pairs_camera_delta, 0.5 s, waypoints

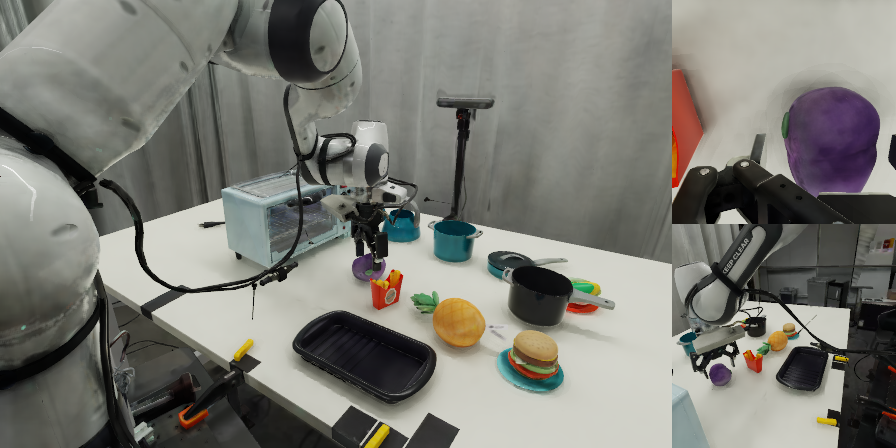R 80 99 971, 2 94 34, -38 -31 87, 88. Camera 494, -2 -93 -37

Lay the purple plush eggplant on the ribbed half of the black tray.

position x=+2 y=+10 z=+9 rotation rx=+1.4 ry=-1.3 rz=-0.8
